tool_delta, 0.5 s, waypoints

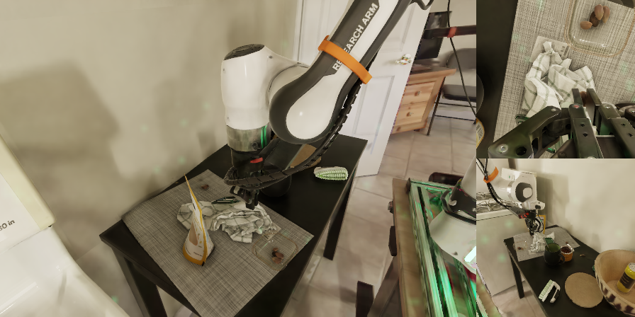R 14 423 468, 2 100 2, -53 3 -85, 12. Camera 542, -2 54 84, 100 4 0

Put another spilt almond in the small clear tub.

R556537514497498515488
